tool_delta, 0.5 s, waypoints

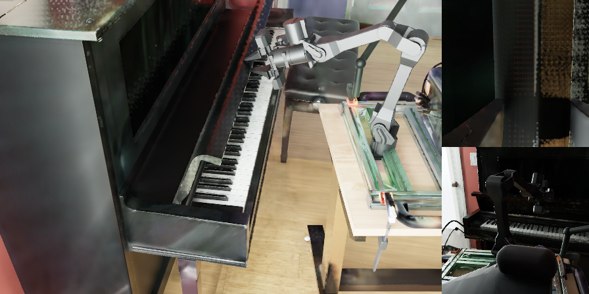R 91 702 1382, -86 38 35, 37 93 -9, 32. Camera 918, 0 60 80, 100 0 0

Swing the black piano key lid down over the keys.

R502515494483500498521
